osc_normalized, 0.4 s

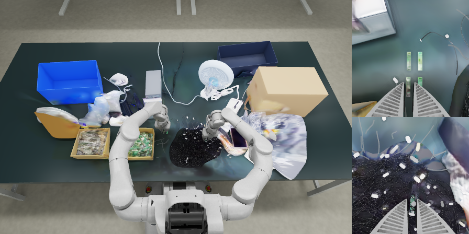R 538 -192 24, 8 6 -99, 8 -100 -6, 15. L 613 106 19, 16 -3 -99, -16 -99 0, 16. Camera -126 37 1401, 52 -1 -85, -1 -100 1

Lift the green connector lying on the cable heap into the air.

[-0.018, -0.006, 0.012, 0.000, 0.000, 0.000, 0.76, 0.000, 0.000, 0.000, 0.000, 0.000, 0.000, 0.70]
